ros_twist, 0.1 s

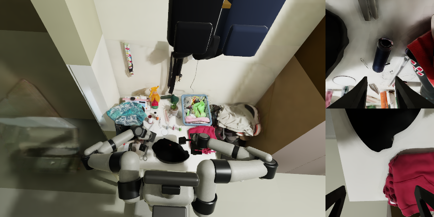R 301 -181 148, -1 0 -100, 100 -2 -1, 89. L 412 115 58, 38 -7 -92, 34 94 7, 35. Camera -140 40 1215, 57 -1 -82, 2 -100 3

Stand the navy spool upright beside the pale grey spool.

right_twist: {linear: {x: 0.000, y: 0.000, z: 0.000}, angular: {x: 0.00, y: 0.00, z: 0.00}}
right_gripper: {position: 0.089}
left_twist: {linear: {x: -0.012, y: 0.011, z: -0.018}, angular: {x: 0.02, y: -0.11, z: -0.26}}
left_gripper: {position: 0.037}
